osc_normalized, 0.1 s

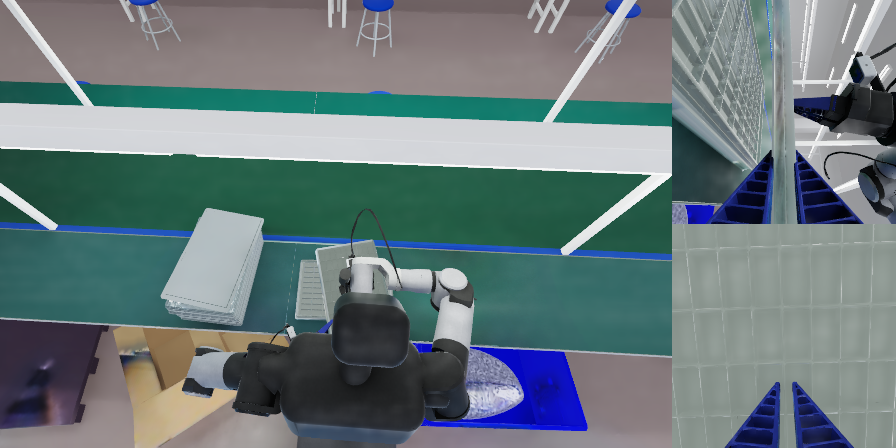R 345 -16 103, 25 5 -97, 23 -97 1, 13. L 227 72 95, 84 -55 0, 0 0 100, 19. Camera -110 30 1330, 53 3 -85, 6 -100 0

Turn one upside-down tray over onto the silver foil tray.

[0.000, 0.000, 0.000, -0.004, 0.001, 0.000, 1.00, 0.000, 0.000, 0.000, 0.000, 0.000, 0.000, 1.00]
